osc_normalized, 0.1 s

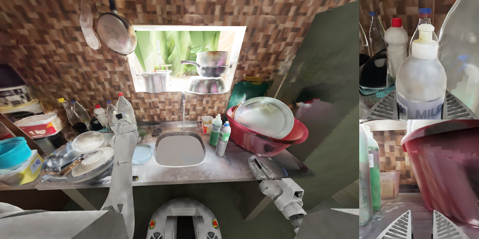R 261 -398 176, 100 4 0, 4 -100 0, 29. L 503 478 284, 71 65 -28, 67 -74 0, 65. Base. Camera -118 27 679, 86 0 -50, 0 -100 0

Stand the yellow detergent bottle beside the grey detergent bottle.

[0.000, 0.000, 0.000, 0.000, 0.000, 0.000, 0.50, -0.003, -0.001, 0.032, 0.000, 0.000, 0.000, 0.58, 0.000, 0.000, 0.000]
